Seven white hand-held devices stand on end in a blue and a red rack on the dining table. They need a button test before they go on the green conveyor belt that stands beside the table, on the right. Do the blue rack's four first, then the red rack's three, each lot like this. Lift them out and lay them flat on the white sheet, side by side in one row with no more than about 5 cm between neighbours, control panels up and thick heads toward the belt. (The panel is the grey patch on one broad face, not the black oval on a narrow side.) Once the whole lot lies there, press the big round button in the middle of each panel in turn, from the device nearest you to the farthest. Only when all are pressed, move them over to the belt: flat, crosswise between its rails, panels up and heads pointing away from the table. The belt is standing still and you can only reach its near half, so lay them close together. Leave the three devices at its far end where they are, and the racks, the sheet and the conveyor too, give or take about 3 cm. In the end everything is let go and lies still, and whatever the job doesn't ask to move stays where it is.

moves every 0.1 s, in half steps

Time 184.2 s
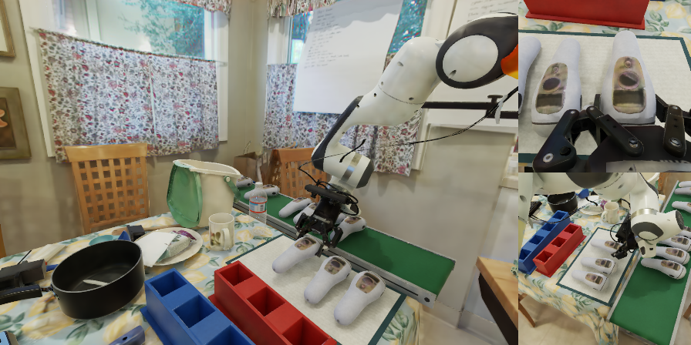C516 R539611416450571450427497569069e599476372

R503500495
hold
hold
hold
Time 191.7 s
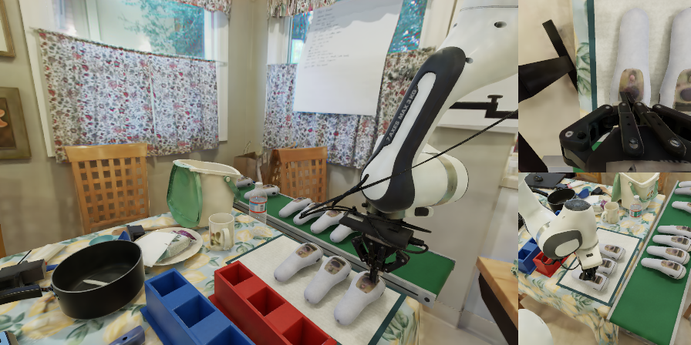C516 R573605379501600498430502572000e603443331

R494526508
R491518509
R491516509
R492516507
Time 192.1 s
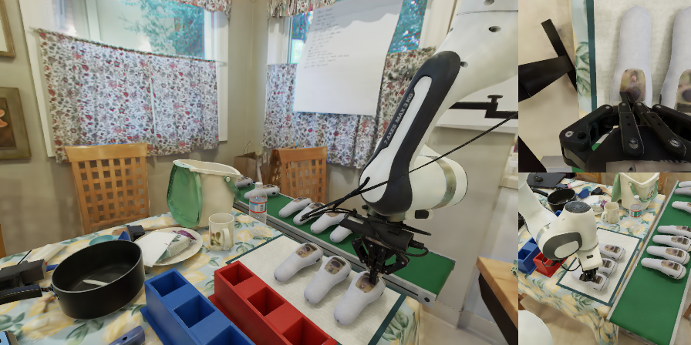C516 R573606379500600498430501572000e603444331

R492516507
R492516507
R492516507
R492516507
R492516507
R492490507
R492462507
R479452518
R466448525
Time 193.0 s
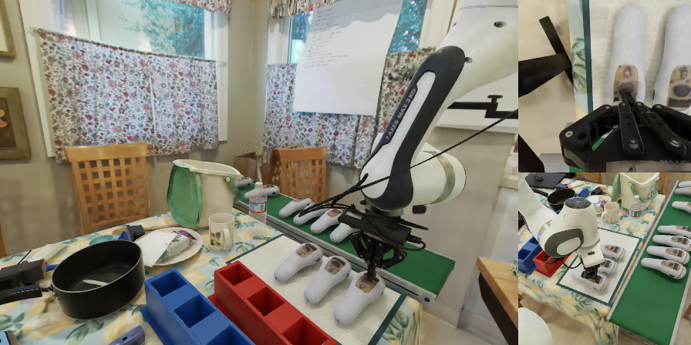C516 R572603382501600500429501571000e604443330

R455458531
R447470538
R442484546
R440492550
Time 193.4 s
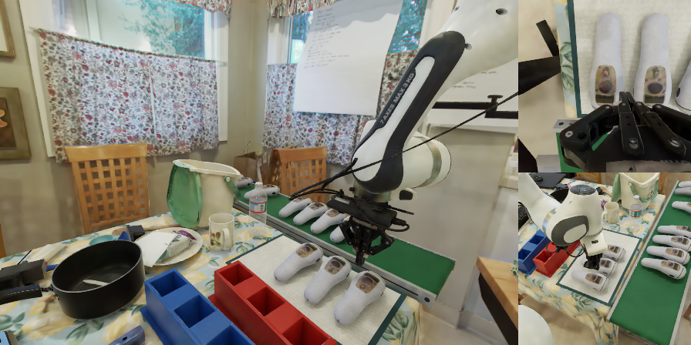C516 R565597387499600499429500571000e605442330

R440506554
R442516560503502495500
R454532553503502495500
R466542543504502493500
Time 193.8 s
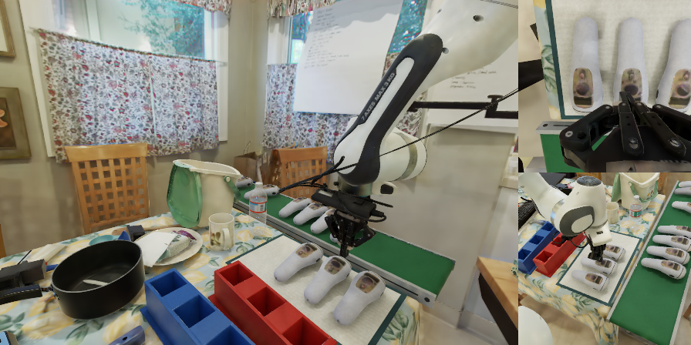C516 R558597394498600499429499571000e601445331

R479548527503502495500
R485552515
R488552505
R489548503
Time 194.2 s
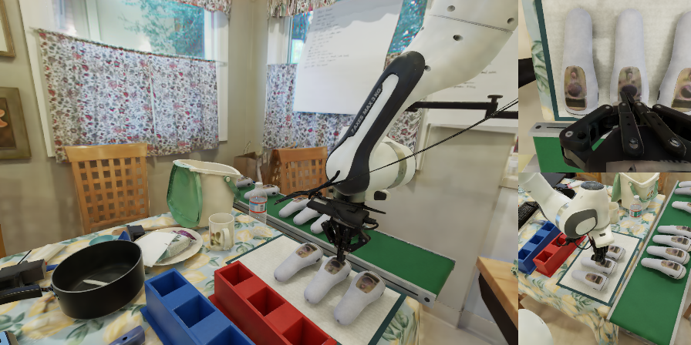C516 R558603395500600499430501571000e597449333

R489538503
R488530505
R487522507
R487516507
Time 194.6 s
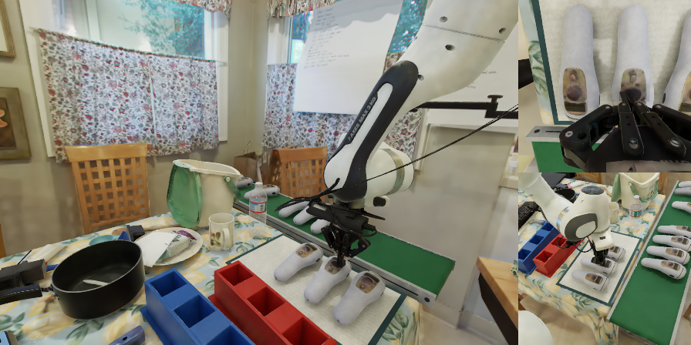C516 R558606395501600499430502571000e596451334

R487512507
R487512507
R487512507
R487512507
R488512505
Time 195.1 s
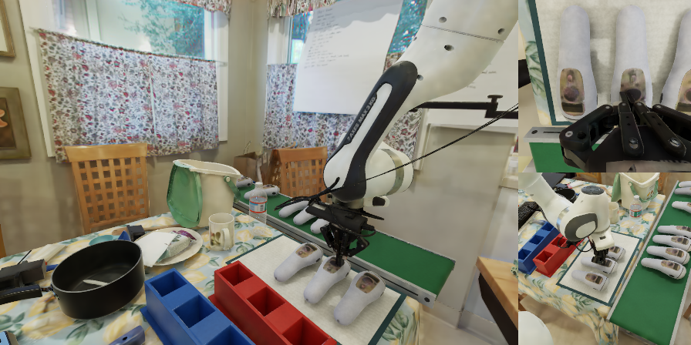C516 R557606396500600500430500571000e596452334

R493514501
R496514500
R496514498
R497514496
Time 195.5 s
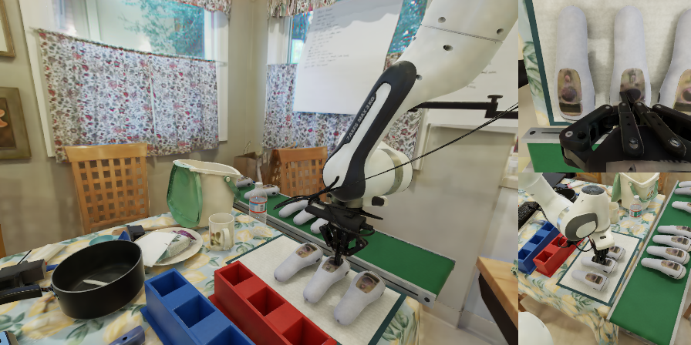C516 R557606396499600500430500571000e596452335

R497514496
R499514497
R500514496
R500490496
R500464496
R486454509
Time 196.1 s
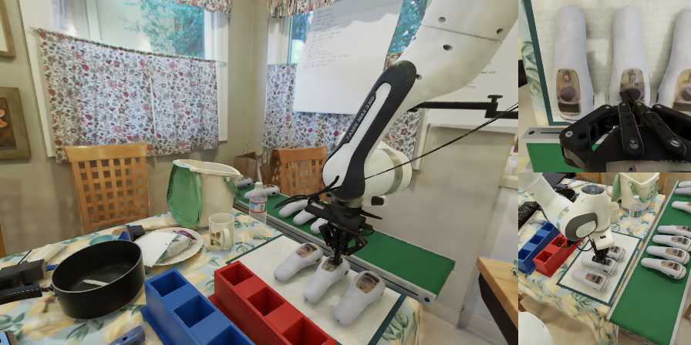C516 R556605397499600501430499571000e596451335

R473446522
R462452534
R455460542
R453472548498504495500
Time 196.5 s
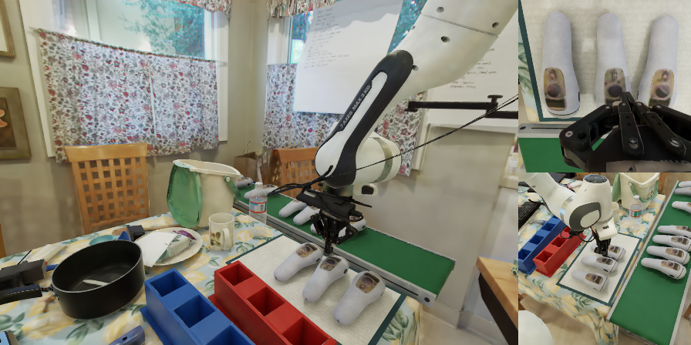C516 R550599402497600500429498570000e596451335

R452484554499504493500
R451498560499504493500
R452508565500504491500
R465520554500502491500
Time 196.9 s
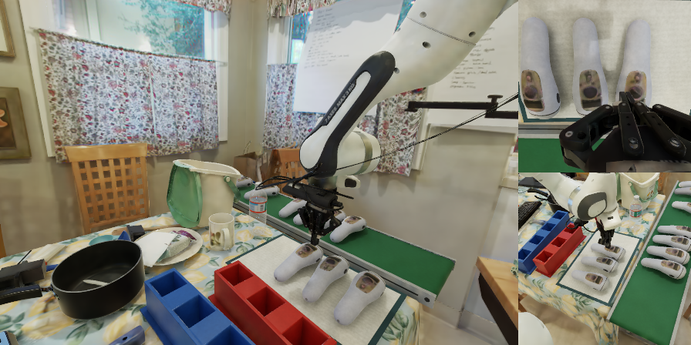C516 R542598409497600500429498571000e593455337

R475528543500502491500
R487534525500502491500
R494536512499502493500
R499534502498504495500
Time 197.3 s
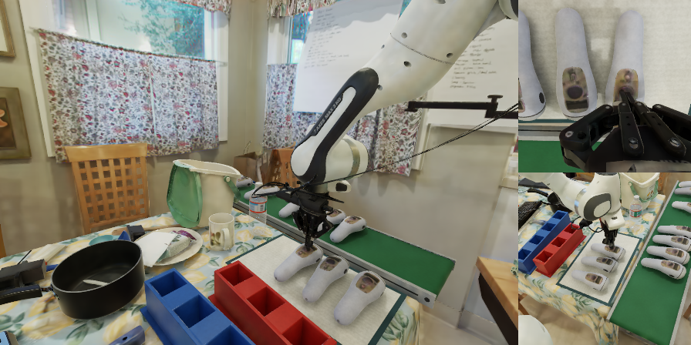C516 R540604413499600500429499570000e590461339

R501530498
R501518498
R501516498
R502516496
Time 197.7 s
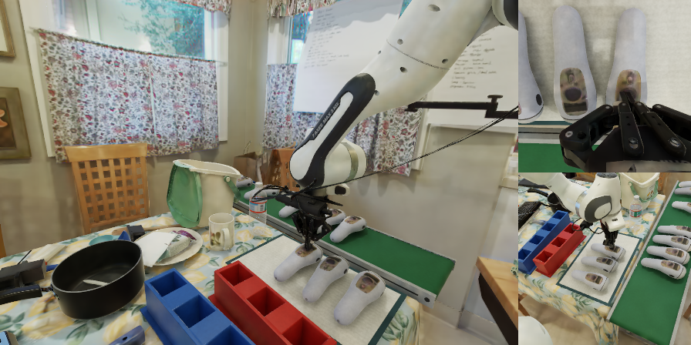C516 R540605413499600500429500570000e589463340

R503516495
R503516495
R503516495
R503516495
R503516495
R503516495
R503516495
R503500495
R503484495
R493472487501504498540
R482460479501504498540
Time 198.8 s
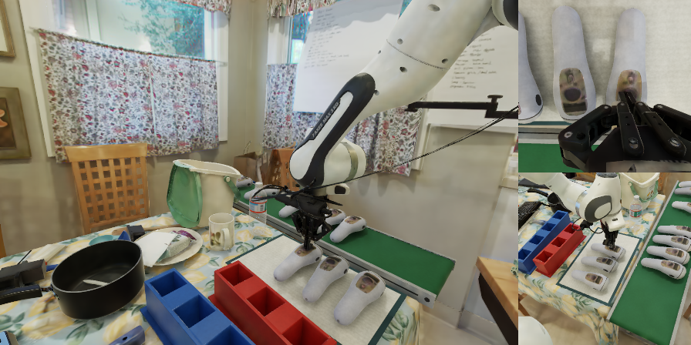C516 R539605413499600500429499570007e589463340

R465458464501504498540
R452458450500504496540
R451464447500504496540
R457470453501504494540
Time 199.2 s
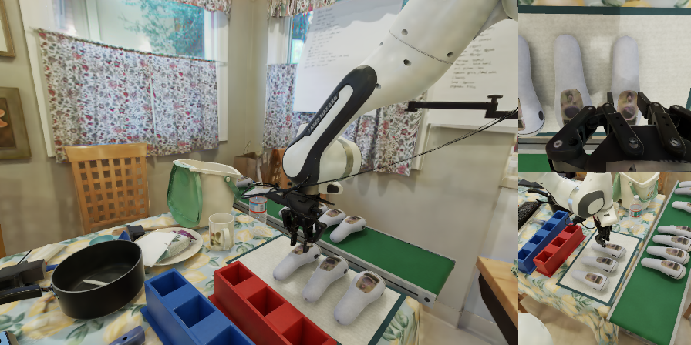C516 R531602407497600500429498571040e589462337

R479476471501504494539
R496480487500504491531
R507482499500504491523
R512482504502504492514
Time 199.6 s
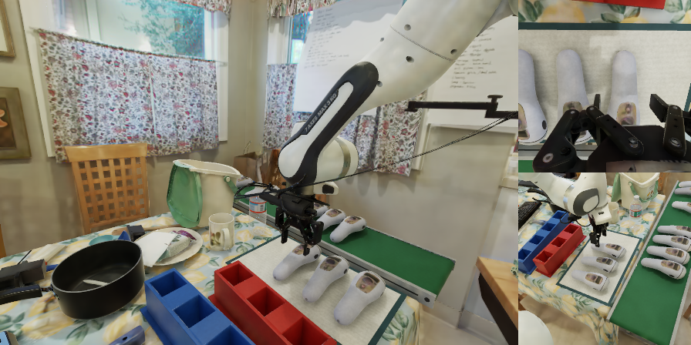C516 R528602404497600499429498571073e588462335

R512484504502504492506
R511484501502504492500
R507486499501504494500
R502488496
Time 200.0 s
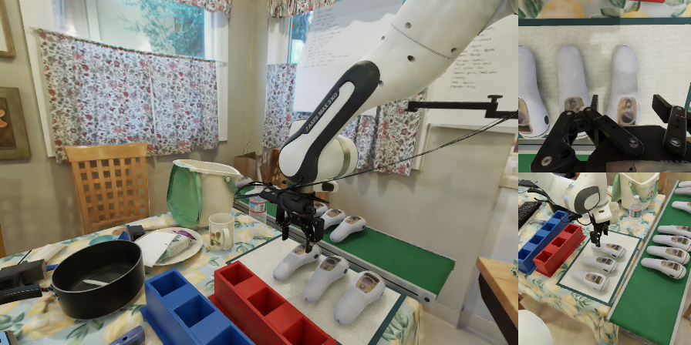C516 R529600405500600500431500572075e588462334

R500492496
R502494496
R502496496
R503496499
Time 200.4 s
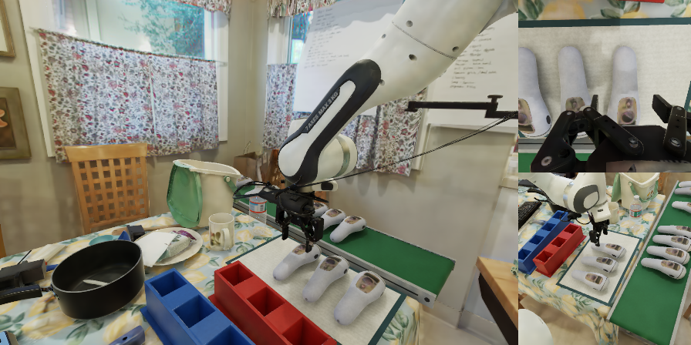C516 R529600405501600500431500572075e588462333

hold
hold
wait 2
R504502497
R504502497
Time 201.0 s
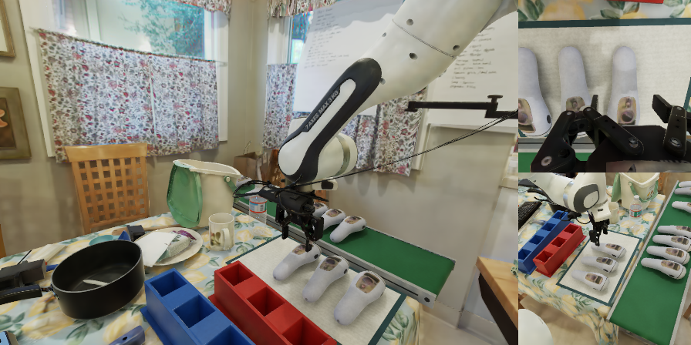C516 R529599405501600500431500572075e588461334

hold
hold
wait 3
R493514505
R490530511
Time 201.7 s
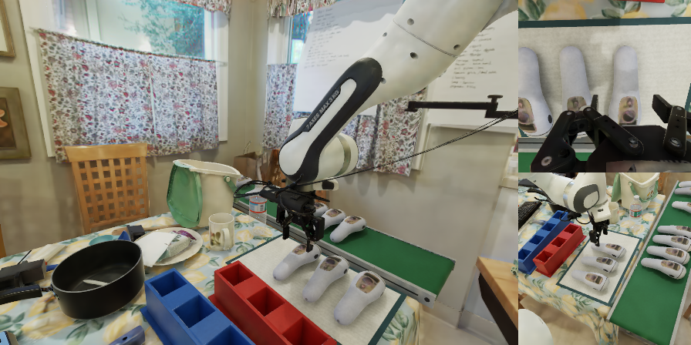C516 R530600405501600500431501573075e588461334

R487556511
R487580516
R484594521
R482602522
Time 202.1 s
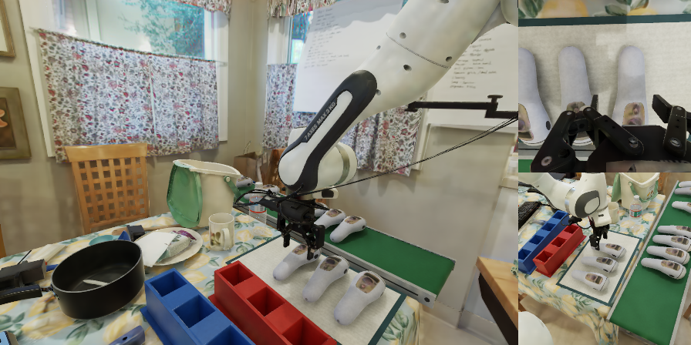C516 R531606404502600499431502573075e587465336

R480588521
R478574520
R476552519
R481538515
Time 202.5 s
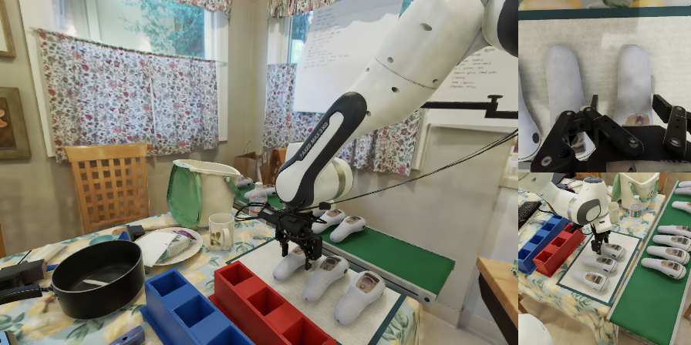C516 R530614405503600500431502572075e584470337

R484530514
R484524514
R484522514502500505460
R483522511502500505460
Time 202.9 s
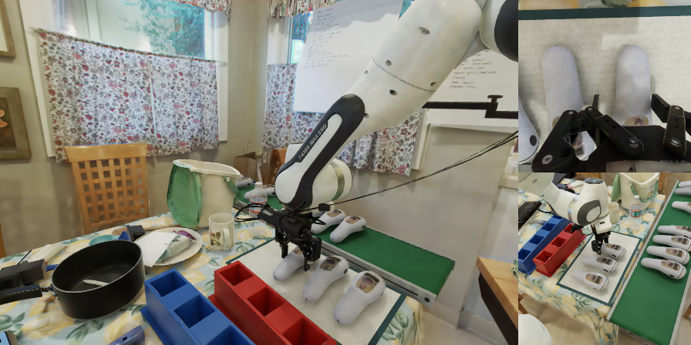C516 R529615405501600500431501573068e584471338

R487522511500500504460
R495520506499500502460
R502516501500500500460
R505508498501500498460
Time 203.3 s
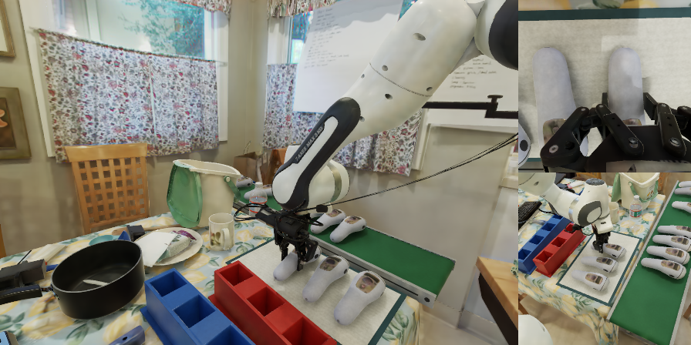C516 R528616407500600500431500572050e583473338

R505508498501500498460
R505508498501500498460
R505508498
R505508498
R505508498
R505508498
R505498498
R505486498
R516454504
R528422508
R560394522502500501490
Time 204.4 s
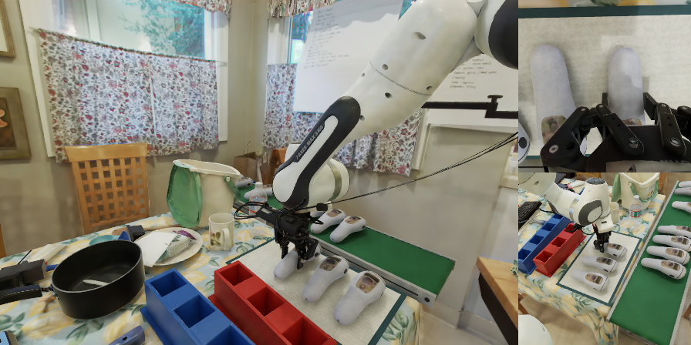C516 R528614409499600501431499573050e584471338

R592370527
R632378533501500503490
R660392534501500503490
R676416535503502504490
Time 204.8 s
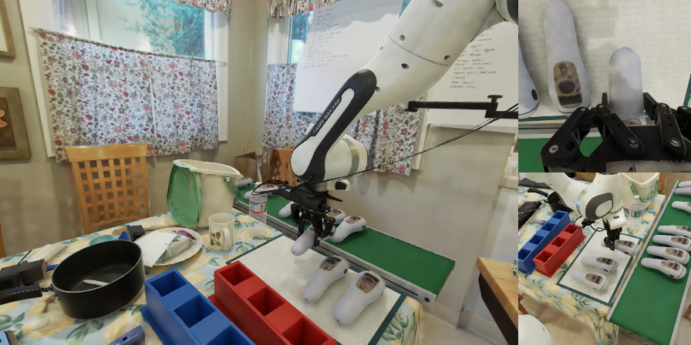C516 R543601418498600504432496573050e590461340

R680434535503502506490
R677444536503502506490
R670446537503500508490
R663450538503500511490
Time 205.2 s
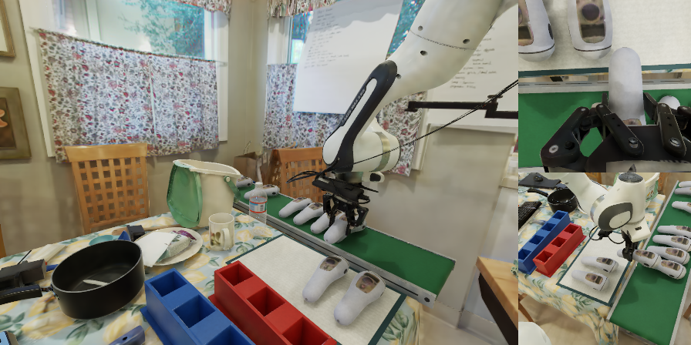C516 R569597428498600507432494573050e599452346

R656454538503500511490
R634478529503500511490
R611504520503500511490
R571532506503500511490
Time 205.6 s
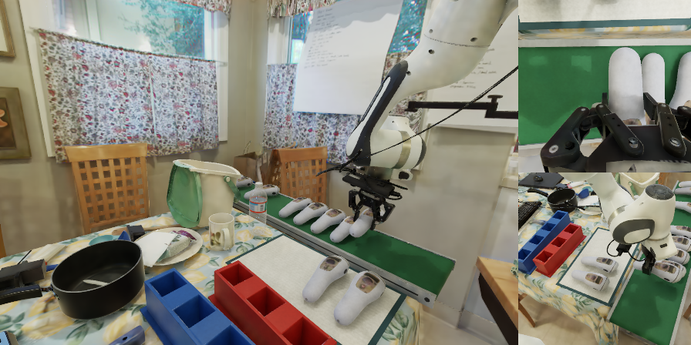C516 R590598436494599508433490574050e606449354

R542552497503500508490
R517548493
R505540496
R495520502
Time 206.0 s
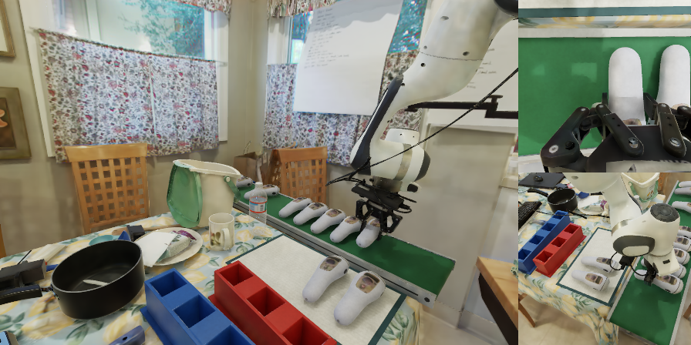C516 R595606435491599508433489574050e608452361

R493504505
R494492508e510494503
R496486507
R499484506
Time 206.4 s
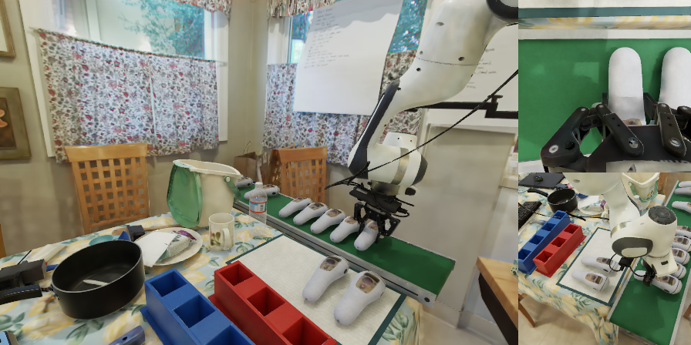C516 R594608435491599508433488574050e607454362

R502482505
R501484503
R498484499
R499486497
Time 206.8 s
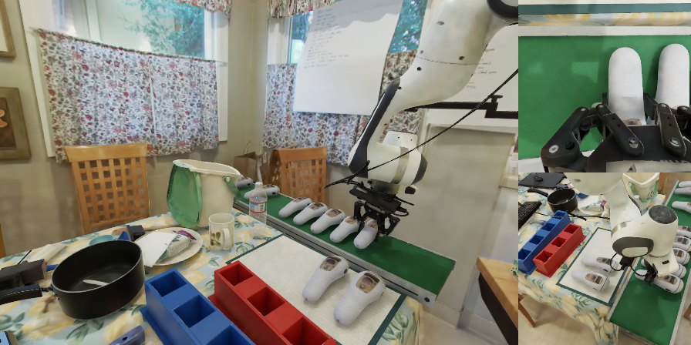C516 R594607436491599510434487574050e608453362

R501490494
R504494493
R506498489
R505500491
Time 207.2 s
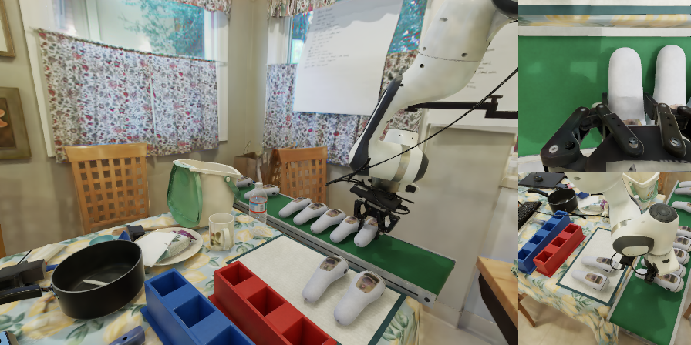C516 R594606436491599510433487573050e609452362

R503500495
hold
hold
hold
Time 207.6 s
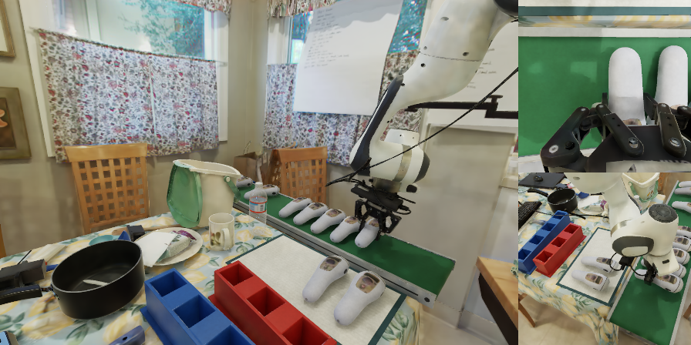C516 R594606435491599509433487573050e609452362

hold
R497512501
R495524502
R496530503500504500490
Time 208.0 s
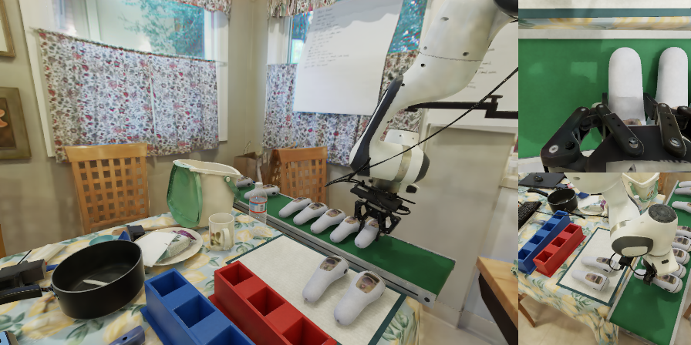C516 R594606435491599509433487573050e609452362

R497536505
R500534509
R498530512
R497524514
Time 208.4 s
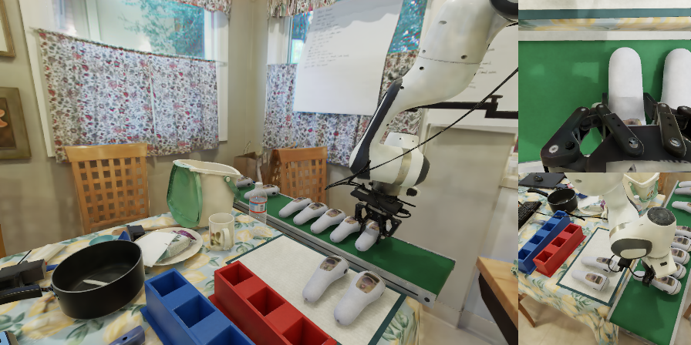C516 R594608434491599508433488574050e609453363

R494520515
R494520515
R494520515
R495518513503502499514
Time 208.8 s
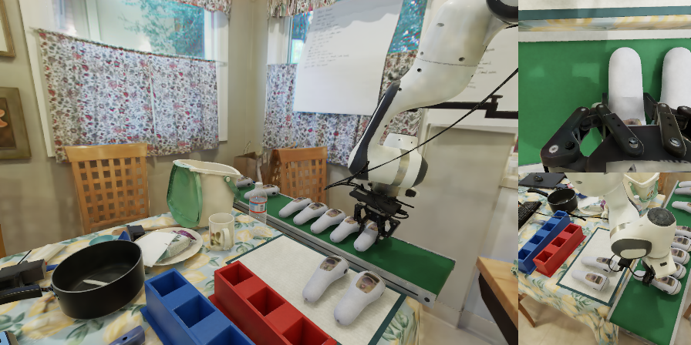C516 R594609435491599509435487575050e608454364

R499514511503500499514
R499508506501498498514
R500504500500498500508
hold
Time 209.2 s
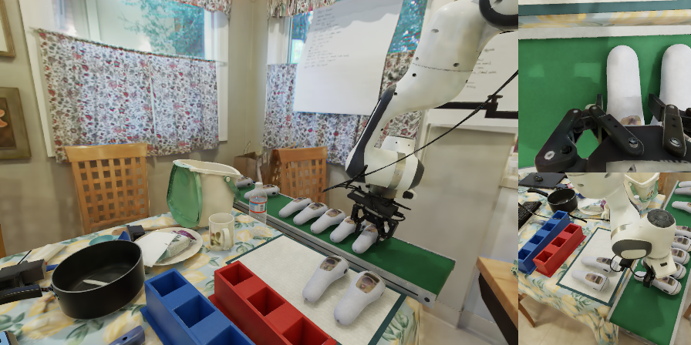C516 R593611436491599510435487575064e607456364

R503500495
R503500495
R503500495
R503500495
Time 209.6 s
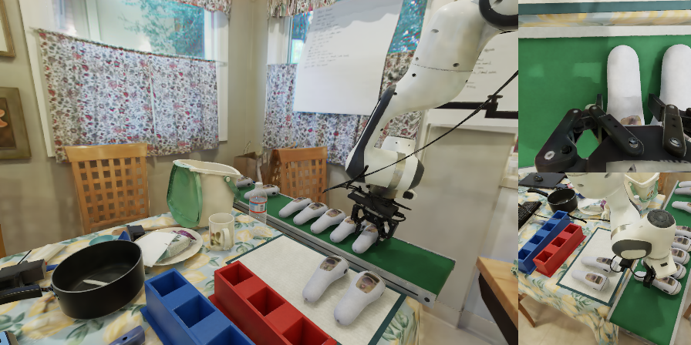C516 R593611436491599510435487574064e607456364

R503500495
R503500495
R504496493498500499511
R506492489498500499511
R506480488500500500508
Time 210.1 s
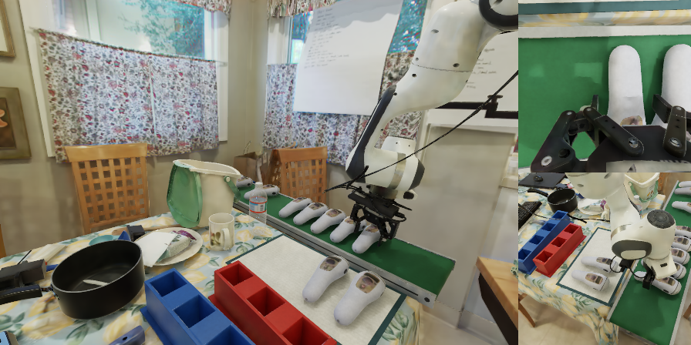C516 R594611436491599510435487575075e607456364

R508470489
R506456488
R506444489
R502424483
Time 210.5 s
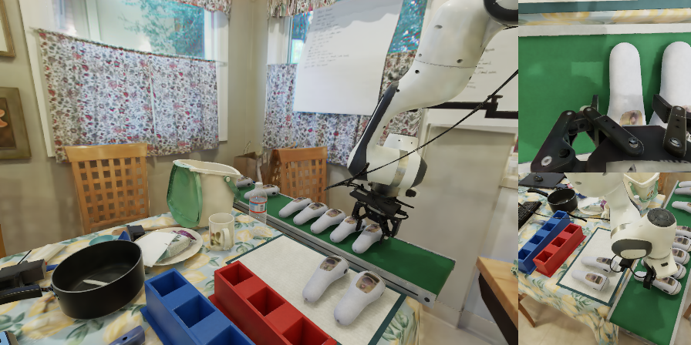C516 R595608436492599511435486574075e608454362

R498408474
R475420449494498499500
R451436425492498498500
R417460391491496495500
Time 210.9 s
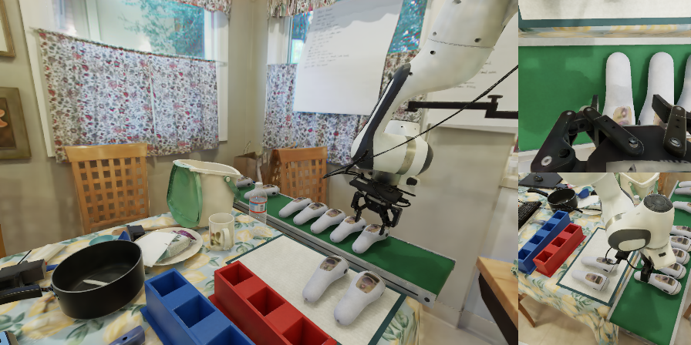C516 R590599432491599510433487573075e609448355

R394480370492494494500
R380490358491494491500
R374494357491494491500
R376494361492496489500
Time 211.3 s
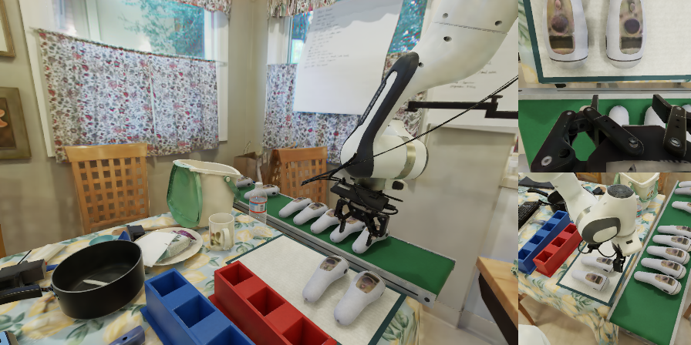C516 R570598411493600505429492570075e604446343

R379494369494496490500
R387496383494496490500
R392498396494496490500
R418500428497496489500
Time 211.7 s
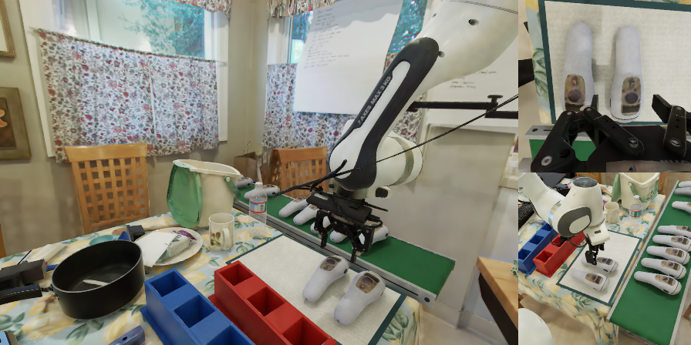C516 R552598391496600501426496567075e600446331

R440502455498498490500
R470508484500500491500
R487512502500502491500
R499508511502502492500
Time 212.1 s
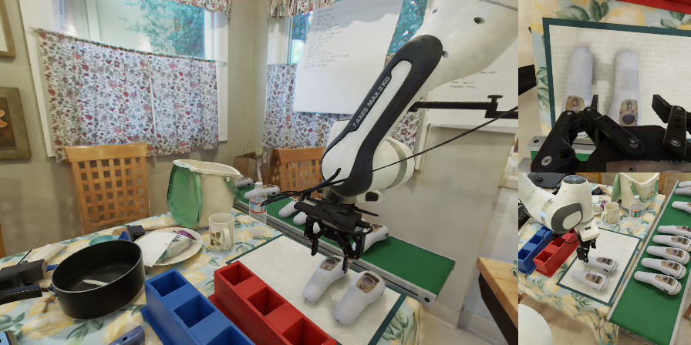C516 R547599386497600500425498566075e598448328

R501504512501504494500
R499500511501504494500
R498498508501504494500
R496498507
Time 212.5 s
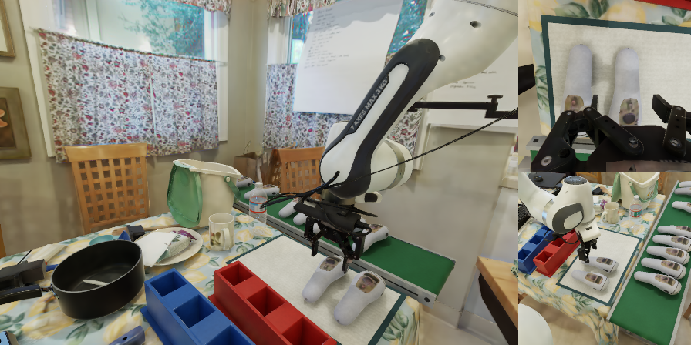C516 R547600386498600500425499566075e597448328

R497498505
R497498505
hold
hold
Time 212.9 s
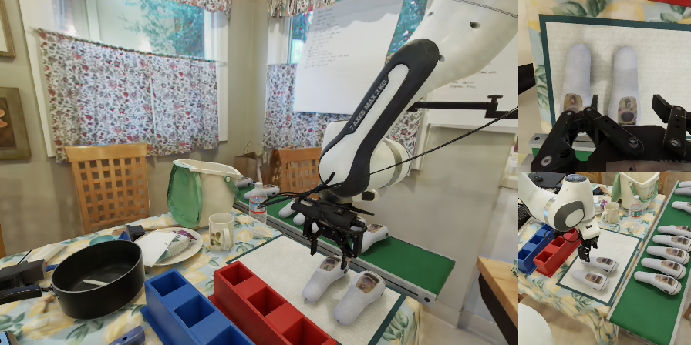C516 R546599387500600500426500567075e597449328

hold
hold
hold
hold
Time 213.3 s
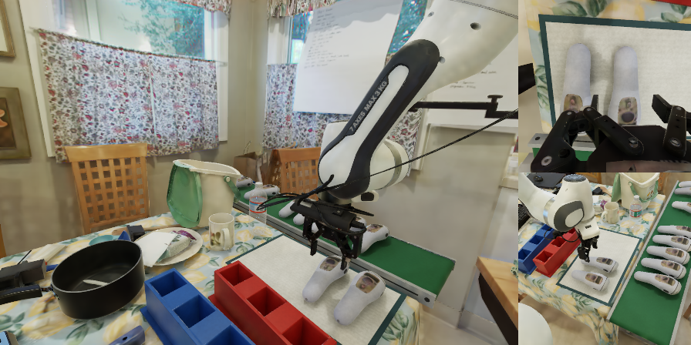C516 R546600387501600500426500567075e596449327

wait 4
R495514504
R491528509499502502500
R488554510
R488578510
R486590509
